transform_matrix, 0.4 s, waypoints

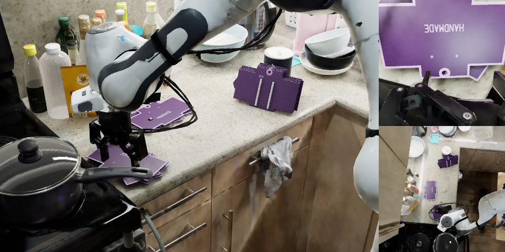R 618 165 39, -3 -1 -100, -94 -33 3, 88. Camera -243 638 764, 66 -52 -54, -62 -78 0
matrix: 0.328 -0.944 -0.033 0.618 -0.945 -0.328 -0.007 0.165 -0.004 0.033 -0.999 0.039; gripper: 0.088

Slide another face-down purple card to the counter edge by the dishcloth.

matrix: 0.354 -0.935 -0.004 0.637 -0.935 -0.354 0.003 0.179 -0.004 0.003 -1.000 0.033
